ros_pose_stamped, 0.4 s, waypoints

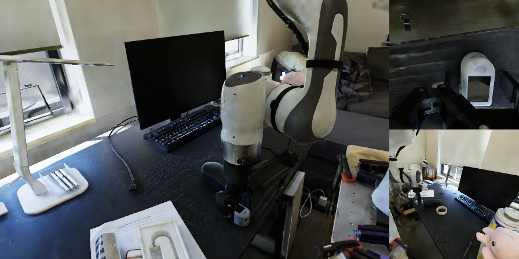R 342 175 20, 0 0 -100, 24 97 0, 62. Camera 161 620 483, 50 -75 -43, -84 -53 -5
pose: {position: {x: 0.3417, y: 0.1755, z: 0.0204}, orientation: {x: -0.119, y: -0.993, z: -0.001, w: 0.001}}
gripper: {position: 0.0623}

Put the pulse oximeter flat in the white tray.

pose: {position: {x: 0.3412, y: 0.1746, z: 0.0228}, orientation: {x: -0.118, y: -0.993, z: -0.001, w: -0.001}}
